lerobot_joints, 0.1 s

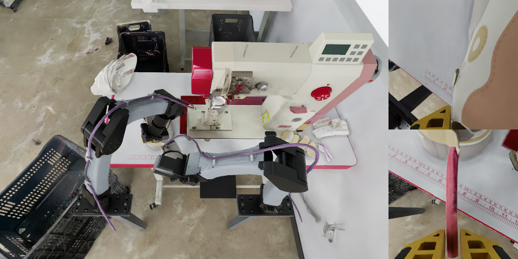R joints 79 97 59 -28 26 44, 139 41 80, 50 27 -82, 49 -87 1, 10. L joints -39 119 85 -81 -15 -65, 250 159 64, -14 45 -88, 35 -81 -47, 10. Camera -157 -19 862, 50 -2 -86, 0 -100 2
{"right_j1.pos": 79.2, "right_j2.pos": 97.5, "right_j3.pos": 58.6, "right_j4.pos": -27.8, "right_j5.pos": 26.0, "right_j6.pos": 44.1, "right_grip.pos": 11, "left_j1.pos": -39.4, "left_j2.pos": 118.5, "left_j3.pos": 85.4, "left_j4.pos": -80.8, "left_j5.pos": -14.8, "left_j6.pos": -65.0, "left_grip.pos": 11}

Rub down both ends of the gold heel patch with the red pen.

{"right_j1.pos": 77.9, "right_j2.pos": 100.7, "right_j3.pos": 60.0, "right_j4.pos": -25.3, "right_j5.pos": 25.2, "right_j6.pos": 43.5, "right_grip.pos": 0, "left_j1.pos": -39.4, "left_j2.pos": 118.5, "left_j3.pos": 85.4, "left_j4.pos": -80.8, "left_j5.pos": -14.8, "left_j6.pos": -65.1, "left_grip.pos": 0}
